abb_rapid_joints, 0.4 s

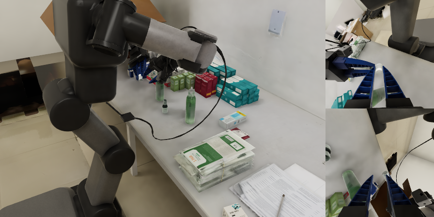R joints -68 -37 69 -88 66 -62 -101, 245 79 161, -46 55 -70, -69 27 67, 37. L joints -53 78 -78 -103 -33 -55 67, 225 117 168, -32 -78 -53, -55 61 -57, 21. Camera -270 -960 708, 42 74 -53, 87 -50 0
T_ROB_R: MoveAbsJ [-68.3,-37.5,69.3,-88.3,65.9,-62.3,-100.5], vmax, fine, tool0;
T_ROB_R: g_MoveTo 37.1;
T_ROB_L: MoveAbsJ [-53.4,78.1,-78.2,-102.7,-32.8,-54.8,66.5], vmax, fine, tool0;
T_ROB_L: g_MoveTo 21.2;

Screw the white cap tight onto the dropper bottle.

T_ROB_R: MoveAbsJ [-60.8,-53.2,76.4,-109.5,77.5,-38.1,-62.9], vmax, fine, tool0;
T_ROB_R: g_MoveTo 43.7;
T_ROB_L: MoveAbsJ [-62.9,78.6,-83.1,-107.2,-39.1,-49.5,42.2], vmax, fine, tool0;
T_ROB_L: g_MoveTo 0.0;
